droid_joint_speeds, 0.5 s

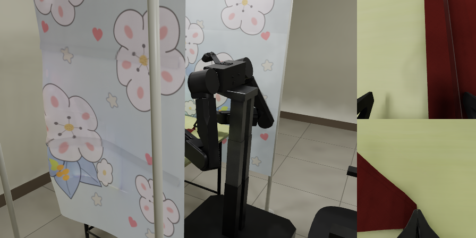R joints 20 24 24 -117 -12 -29 33, 306 -202 31, 83 3 -56, 4 -100 0, 0. L joints -16 -14 -14 118 -8 19 -63, 314 239 36, 65 21 -73, 5 -97 -23, 100. Camera -757 1456 795, 55 -76 -34, -81 -59 0

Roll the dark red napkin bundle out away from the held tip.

[0.00, 0.00, 0.00, 0.00, 0.00, 0.00, 0.00, 1.00, -0.03, -0.14, 0.12, 0.00, 0.21, -0.04, 0.09, 0.01]
